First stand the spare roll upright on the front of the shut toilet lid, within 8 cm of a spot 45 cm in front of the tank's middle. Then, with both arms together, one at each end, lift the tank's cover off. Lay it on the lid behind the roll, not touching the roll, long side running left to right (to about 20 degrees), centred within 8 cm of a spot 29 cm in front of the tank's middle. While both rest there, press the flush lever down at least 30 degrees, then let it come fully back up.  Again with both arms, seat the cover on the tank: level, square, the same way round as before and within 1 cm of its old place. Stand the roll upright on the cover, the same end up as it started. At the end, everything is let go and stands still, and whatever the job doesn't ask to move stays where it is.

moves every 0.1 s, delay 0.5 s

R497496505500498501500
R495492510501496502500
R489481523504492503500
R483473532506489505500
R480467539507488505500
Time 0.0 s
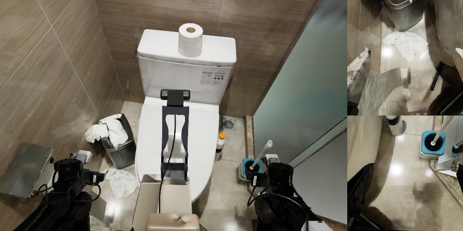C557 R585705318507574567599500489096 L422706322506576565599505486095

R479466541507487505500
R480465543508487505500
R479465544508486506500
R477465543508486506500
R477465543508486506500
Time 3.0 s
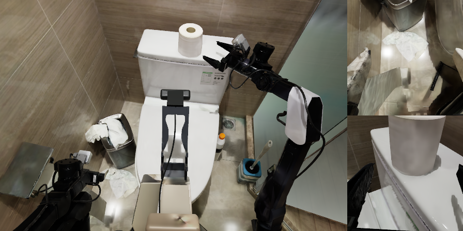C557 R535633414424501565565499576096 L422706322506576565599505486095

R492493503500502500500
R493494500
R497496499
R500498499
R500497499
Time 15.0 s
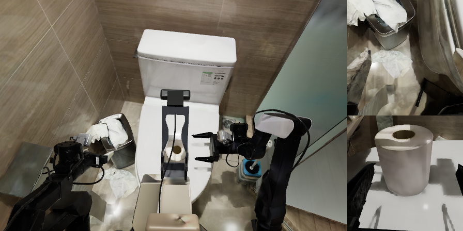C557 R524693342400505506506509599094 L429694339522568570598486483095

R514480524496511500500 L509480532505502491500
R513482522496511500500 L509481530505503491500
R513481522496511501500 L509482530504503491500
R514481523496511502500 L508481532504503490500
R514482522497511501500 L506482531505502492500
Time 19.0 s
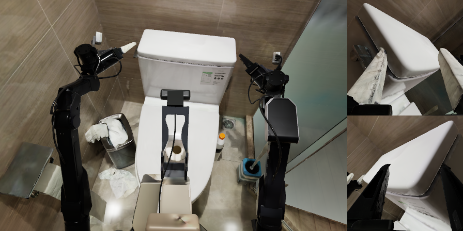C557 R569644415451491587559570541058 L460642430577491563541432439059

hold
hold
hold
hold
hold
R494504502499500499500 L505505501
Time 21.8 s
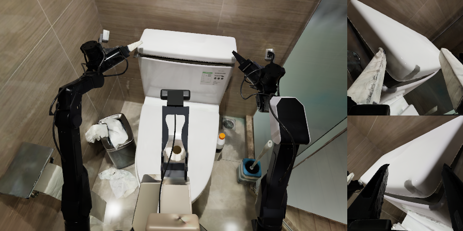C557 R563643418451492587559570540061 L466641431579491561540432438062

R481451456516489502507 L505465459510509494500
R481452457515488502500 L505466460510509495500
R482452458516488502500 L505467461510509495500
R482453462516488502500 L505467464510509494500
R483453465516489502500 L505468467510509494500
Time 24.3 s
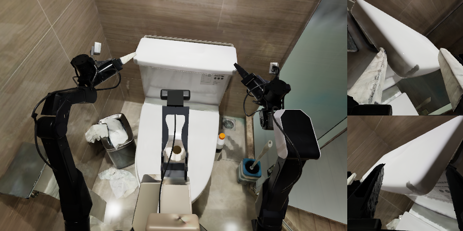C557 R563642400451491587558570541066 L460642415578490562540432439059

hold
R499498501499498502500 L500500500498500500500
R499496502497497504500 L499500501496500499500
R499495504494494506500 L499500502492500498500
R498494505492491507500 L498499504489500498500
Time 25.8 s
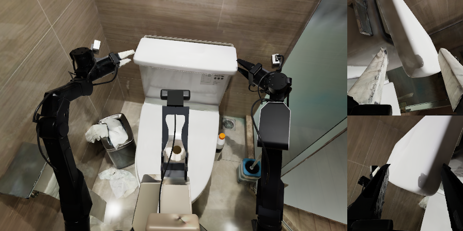C557 R563643402433510574534592519059 L458645418577509563535411470059

R500503509491502500500 L509504509488499496500
R497501507497501500500 L513505512492499498500
R494498503 L512505510495500498500
R492497502 L511502507
R492499503 L508501507
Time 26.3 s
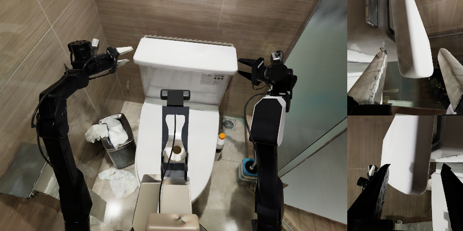C557 R566648406433532567532594488059 L458645419575522562530405498059

R492498502 L508501506
R494497501 L505501504
R495498502 L504501503
R494499504 L504500503
R493500505 L504501503
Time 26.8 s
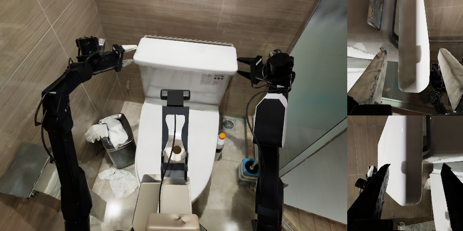C557 R565649408434533567532594485059 L463647423575525561528404504059

R493500504 L504501502
R495501503 L503501502
R497500501500499501460 L502500501500500501460
R498499500501499500460 L501500501500500501460
R499499500501500500460 L500499500500500500460
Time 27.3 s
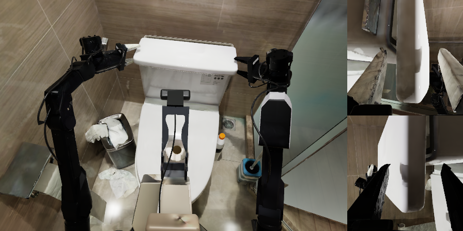C557 R562649410433533567532594486059 L465647424576524561528404504059

R500500500500500500465 L501497499501500499467
R499500500500500500465 L501497499501500499467
R500500500500500500465 L501497500501501499467
L501497500
L501498499
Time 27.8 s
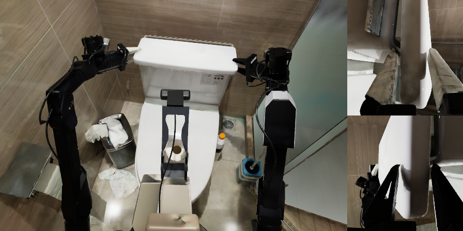C557 R561649411433532567532594487036 L465648425575526561529404506034

L501498499
L501498499
L501498500
hold
hold
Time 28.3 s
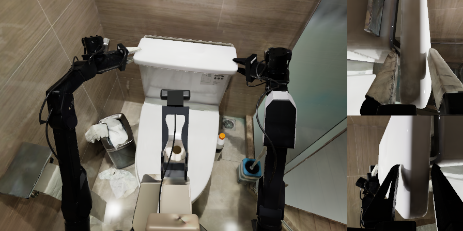C557 R561649411433532567532594487036 L465648425575526561529404506034

L501498499
R495489498504498499490 L500484499504501498490
R491479496507496499490 L499470498508501496490
R488471494510495498490 L498459497512501494490
R484462492514494498490 L496446495516502492490
R481453490517493497490 L494435493519502491490
R478445487520491497490 L492423491522502490490
R478443486522492497490 L492421490523502491490
R478443486523492496490 L491421489525502491490
R477440485525492495490 L490421488526501491490
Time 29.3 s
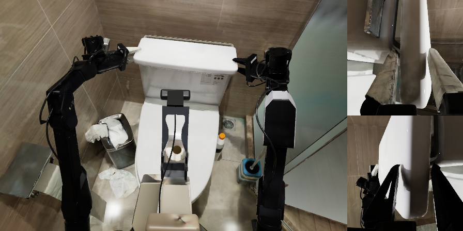C557 R561649411433532567532594487036 L465648425575526561528404505034

R477438483526492495490 L490419487526501491490
R476438481526492495490 L488420483526502492490
R474439479527492495490 L487423481527503492490
R473441477528491496490 L486426479527504493490
R474442477528491497490 L487427478527504494490
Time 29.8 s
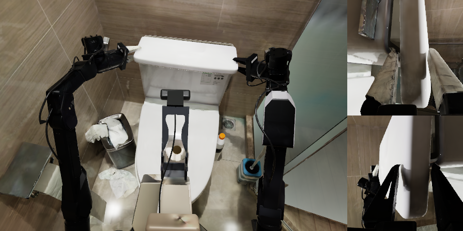C557 R562648411433530568530595489036 L466647426575522562527404502034

R475442476528490497490 L487428477527504495490
R475440475528490497490 L488429477527504495490
R475439474528491497490 L488431477527503496490
R475440473528491498490 L488432477526502497490
R475440472528491498490 L489435476526503497490
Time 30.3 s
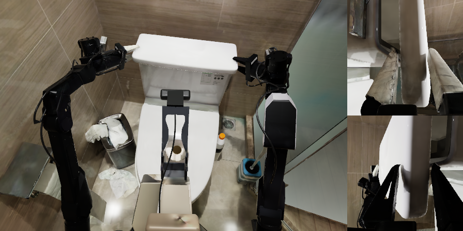C557 R560646410433524570531595497036 L464644423577516562526404492034

R476440473528492498490 L490436476526503498490
R477440472528492498490 L491439476525503498490
R479440471528492498490 L492440475525503499490
R480439470528492498490 L493442474525503499490
R480440470528492499490 L493443474524503500490
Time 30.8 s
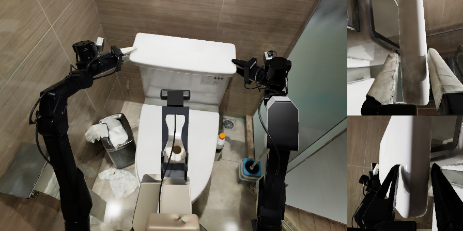C557 R558646406430516570530595508036 L462641418579509561525405481033

R480442469527492499490 L494446474524503500490
R481444469526493499490 L495448474523503500490
R482444469526494499490 L496450473523503501490
R483444468526494500490 L497451472523503501490
R483443467527493500490 L497451471523503502490
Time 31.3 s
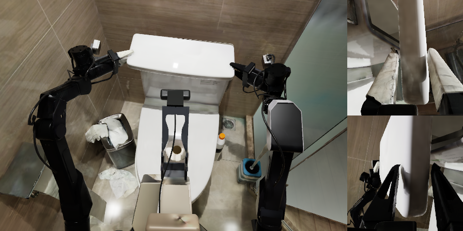C557 R556647402428511568529594516035 L460641413581505559525407473033

R483443466527494500490 L498452471523503502490
R484445465526494500490 L498454471523503502490
R485445464526494499490 L499456471522503502490
R485446464526494499490 L500458471521504503490
R486448464525494500490 L501459471521504504490
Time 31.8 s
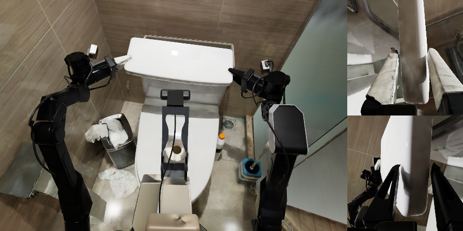C557 R554649396426507567528594521035 L458643407582503558526409468034

R486450465524494500490 L501462471520503504490
R487452464524494500490 L502465471519503504490
R487456464522493500490 L503470472518503504490
R487459465522493500490 L503474473517504504490
R488455470522494500490 L503470479517504503490
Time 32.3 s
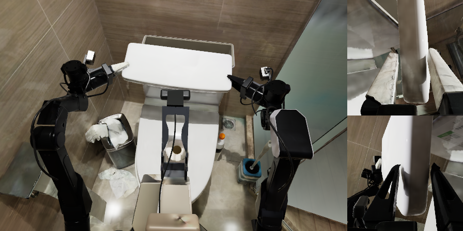C557 R552651389425505566528593524035 L456645399583502556527410464034

R488450477522494500490 L504465485517503503490
R489444484524495500490 L505458490519502502490
R489443484524495500490 L505457490519502502490
R490444484524494500490 L505457490519503502490
R490444484524494499490 L505457490519503502490
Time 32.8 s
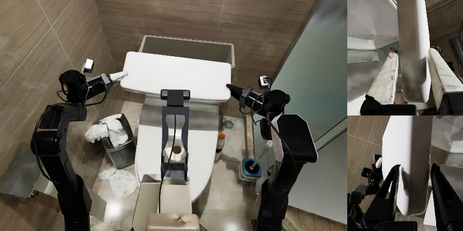C557 R551656382424506565527594523035 L455650393584505554528410466034

R489445485524494499490 L505457489519503502490
R489446485524494499490 L505457490519503502490
R489447485524494499490 L505457490519503502490
R489453481522494499490 L505465485517504503490
R489460477520493499490 L505473481515504503490
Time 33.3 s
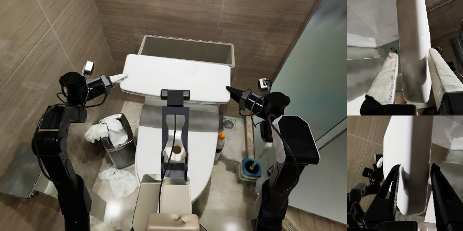C557 R551655381424506565527594523035 L455650393583505555528410466034

R489472473517493500490 L505485476512504504490
R488480472515492500490 L505493475510505504490
R488485474514491500490 L504498475509505504490
R488486477513491499490 L504499477508506503490
R488489480513491499490 L505500480508506503490
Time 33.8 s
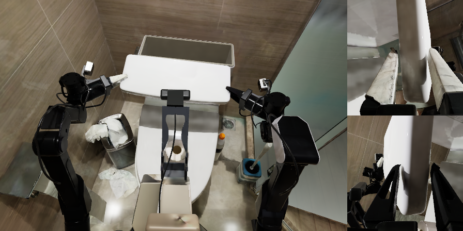C557 R551657380424506565527594522035 L455652391584506554528410467035

R489492483512490499490 L506502482507506502490
R490495487511490499490 L508503485507507501490
R491496490511490498490 L509503487507508501490
R492498494511490497490 L512503491507508500490
R493501496511490496490 L514502493507509499490
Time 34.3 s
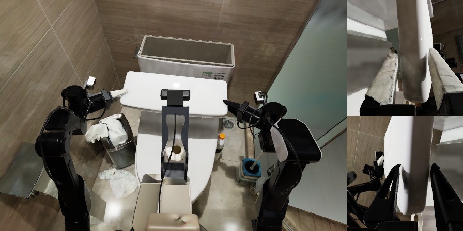C557 R550670372422514561526596511034 L453667382584516552530407479035

R495503499510491496490 L516502497507509498490
R497504501509491496490 L518501499508510497490
R498505503510491496490 L520500500509511496490
R499505505510492496490 L522499501509511496490
R497501506511492497490 L521492502510510496490
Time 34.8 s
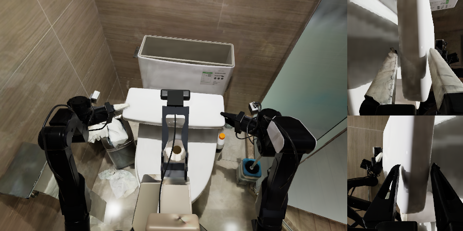C557 R550686369420525554530596500035 L454684378584525548532405493035

R495496506511492498490 L519486503512510495490
R492487507512492500490 L516478503513510495490
R490482506512493502490 L515473504513509494490
R490482506512493502490 L514472503513508494490
R490484506510493502490 L513475503512508494490
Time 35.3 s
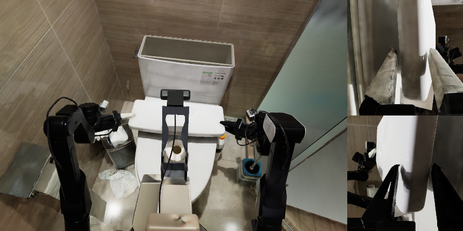C557 R554702368420536548536593491037 L457701377586532541533406504035

R490487504508494502490 L512479502509508495490
R491491503506495502490 L512483501507507495490
R492493502504496502490 L510486500504505496490
R494496501502497502490 L509490499502504496490
R496499500499499501490 L507494498500503497490
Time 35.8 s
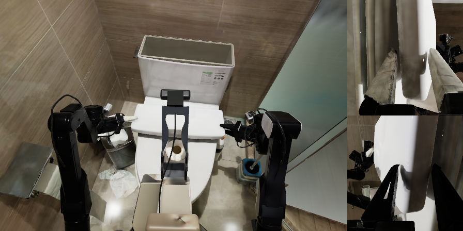C557 R554707369420538546538592490037 L458706378586532539533406505036

R498503500497501500490 L505499498499502498490
R500506499496502500490 L503503497497500499490
R501509498495503499490 L502508496495499500490
R501508498495503500490 L502507496495499500490
R501507499496503500490 L502504497496500499490
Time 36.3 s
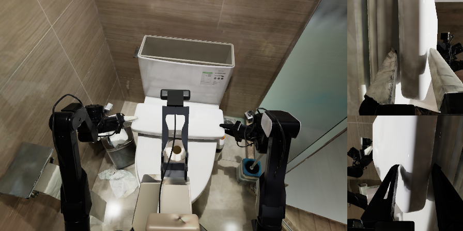C557 R554708369420538545539592491037 L458707378587533538534406505035

R501506499496503500490 L502503498496500499490
R501506499495503500490 L502503498496499499490
R501506499495503500490 L502503497496499499490
R501506499495503500490 L502502498496499499490
R500505499495503500490 L502502498496500499490
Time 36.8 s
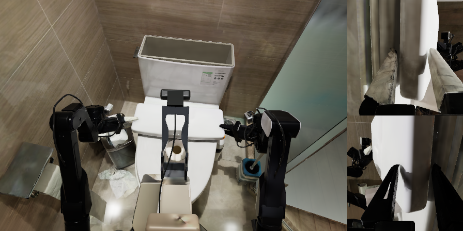C557 R554708369420539545539592491037 L458708378586533538534406504036

R500505499495503500490 L502502498496500499490
R501505499495503500490 L502503497496499499490
R501505499495503500522 L502503497496499499523
R501505499495503500522 L502503498496499499523
R500504499497502500518 L502501498497500499520
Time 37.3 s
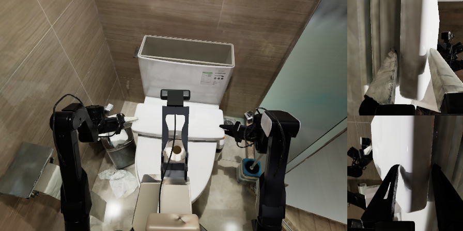C557 R554709369420539545539592491037 L458708378586533538534406504036

L497500502
L497501502
L498502501
L498501501
hold
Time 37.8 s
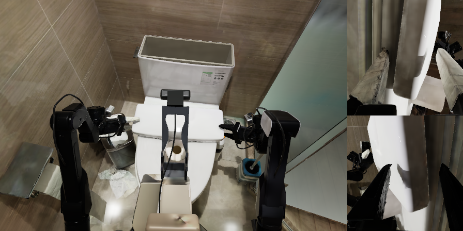C557 R555711368421541545538591485057 L460709377587533536533406508058

hold
hold
hold
L496499499
L493498498
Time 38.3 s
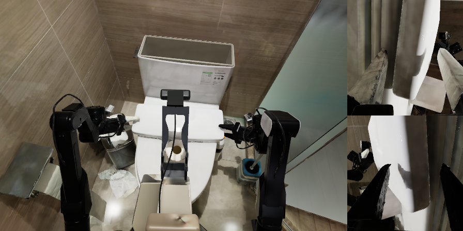C557 R555710368421541545538591485057 L459709377587534536533406509058

L482495496
L473493495
L470481506501497502500
L472469517501493503500
L486456527503491503500
L499453532504489502500
L508451533504489500500
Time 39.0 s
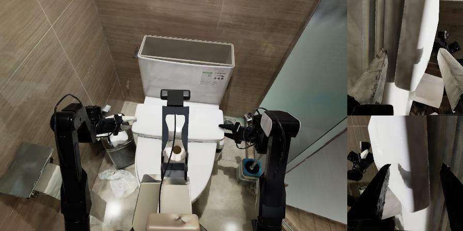C557 R555710368421541546538591485057 L451707377587534536533406510058

L512450532504489498500
L513450532504489497500
L515450531504490496500
L515450531504490495500
L514451531503490494500
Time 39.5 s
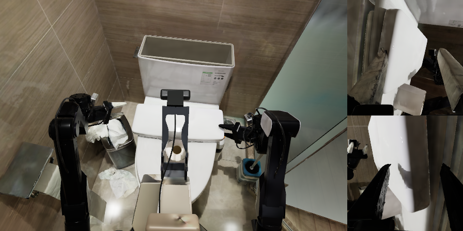C557 R555710368421541546538591485057 L447687391576536554533407515058

L514451532503490493500
L514451533503491493500
L514456535503492493500
L514462537502492493500
L512474533501495495500
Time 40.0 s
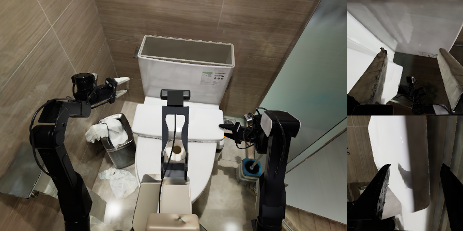C557 R555710368421541546538591485057 L452667405565530569525405518058

L511483526501498496500
L507491521500498498500
L506495515
L505499513500499499500
L504502513
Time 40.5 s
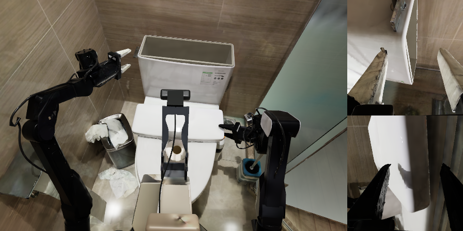C557 R555710368421541546538591485057 L457646423555521581512402517058

L504504511
L504504509
L503503508
L503502506
L503504506
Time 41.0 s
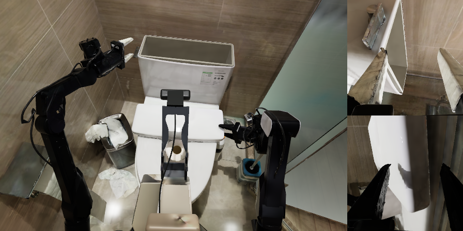C557 R555710368421541546538591485057 L459643430553520582510402517058

L503505507
L503505506
L503505503
L502503501
L502502500
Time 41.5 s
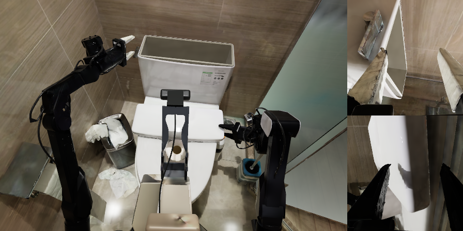C557 R555710368421541546538591485057 L459643433553520582510402517058

L502502500
L502502500
L502502500
L502502500
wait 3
L500506500
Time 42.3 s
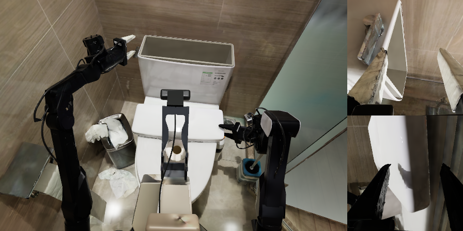C557 R555710368421541546538591485057 L460644434553520582510402518058

L500511501499501500500
L501520500496501502500
L502524501495500503500
L504527500494501502500
L504530500493501502500
L504529499493500503500
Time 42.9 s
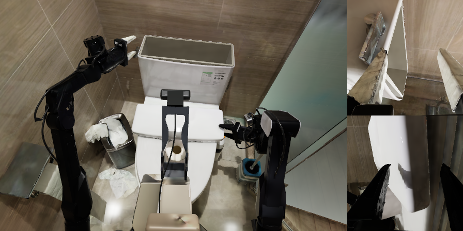C557 R555710368421541546538591485057 L461647434555521581510402518058

L503535500493500503500
L503539501494500503500
L503538501494500503500
L502537501493500503500
L502536502494500503500
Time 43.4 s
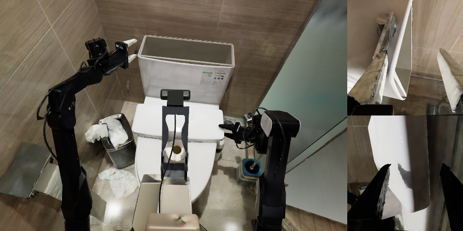C557 R555710368421541546538591485057 L461650435555522581510402519058

L502534502494499503500
L502532504494499503500
L501530506495499502500
L501528505495500502500
L501525506496499502500
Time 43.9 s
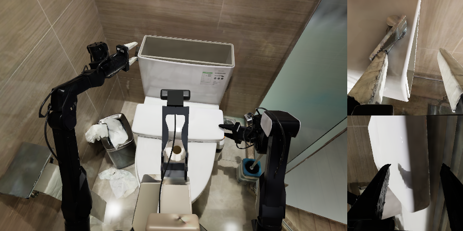C557 R555710368421541546538591485057 L461654435555521581510402518058

L501522507496499502500
L501521506496499502500
L501518503496499502500
L500515501497499502500
L500515501497499502500
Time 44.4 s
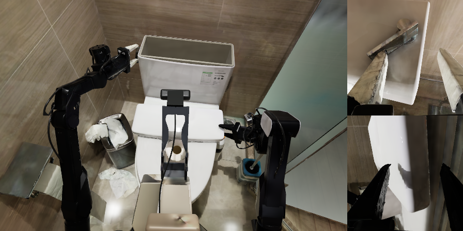C557 R555710368421541546538591485057 L461658437555521581510402519058

L500515501497499502500
L500515501496499502500
L500515501496499502500
L500515501496499502500
L501516501497499502500
L500515501497499501500
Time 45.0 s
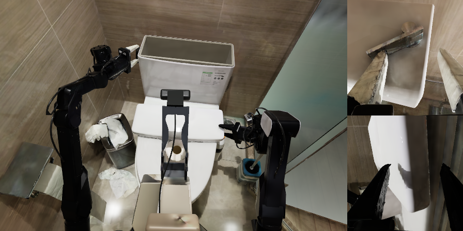C557 R555710368421541546538591485057 L461659438555522581510402519058

L500511499497500501500
L500506497496500502500
L500500494496500502500
L501493492497500501500
L500484493
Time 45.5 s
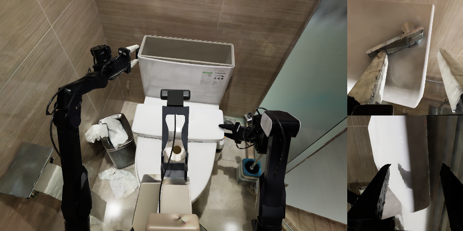C557 R555710368421541546538591485057 L461659438555521581510402519058

L500480494500500500500
L499476496503500500500
L498475497504500499500
L496477497503499499500
L496480497503499499500
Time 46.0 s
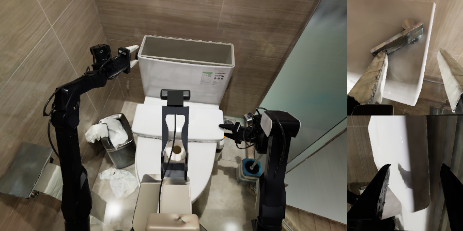C557 R555710368421541546538591485057 L461657436554526580512403523058

L497483492
L497485487
L494488476
L493492468502501500500
L492503464501504501500
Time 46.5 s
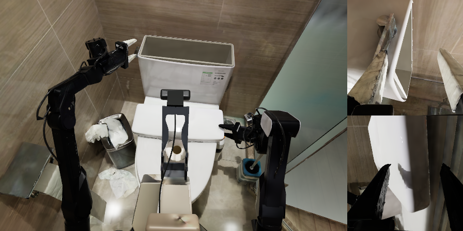C557 R555710368421541546538591485057 L461649435554523581511403520058

L491510466501506502500
L491514473501505503500
L491517476501505503500
L491519475501506503500
L490523474501506504500
